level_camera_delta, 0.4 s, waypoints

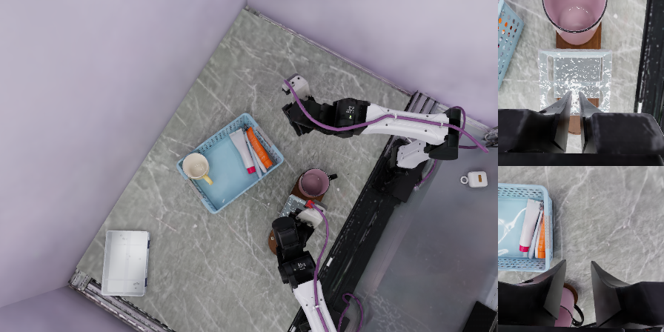R 149 1026 319, -40 79 47, 77 0 64, 37. L 157 1098 20, 32 72 62, 89 1 -46, 13. Camera 1233, 1 99 17, 100 -1 0

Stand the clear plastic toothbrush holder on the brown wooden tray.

R500500500500500500501 L503506506499500500487
